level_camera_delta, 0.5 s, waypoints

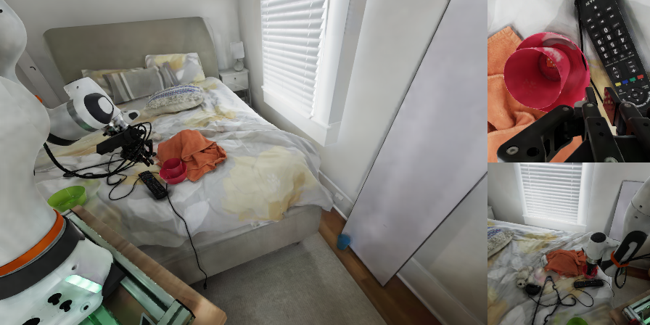R -425 433 643, 24 96 11, -94 26 -21, 16. Camera 527, -5 59 81, 100 8 0

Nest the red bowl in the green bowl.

R519564511502502494501
